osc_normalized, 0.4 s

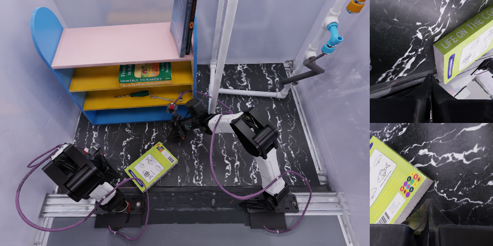R 285 112 43, -9 91 -40, 88 -12 -47, 0. L 114 322 39, 20 -57 -79, 47 -65 59, 0. Camera -181 18 963, 51 2 -86, 0 -100 -3

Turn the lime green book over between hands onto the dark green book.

[0.001, 0.000, 0.000, 0.004, -0.002, -0.002, 1.00, 0.000, -0.002, 0.001, 0.005, 0.001, -0.003, 1.00]
